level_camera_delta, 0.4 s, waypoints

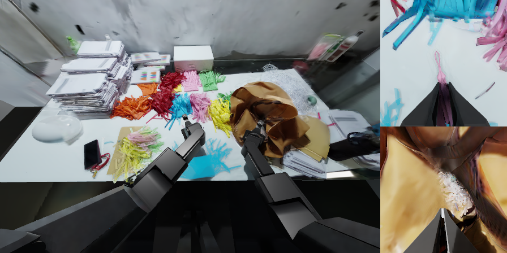R 410 617 284, 56 65 51, 79 -24 -56, 5. L -8 623 303, -16 93 34, 90 0 43, 20. Base. Camera 641, 0 87 49, 100 0 0

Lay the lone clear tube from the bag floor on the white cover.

R497499501500500500496 L500499500500500500495
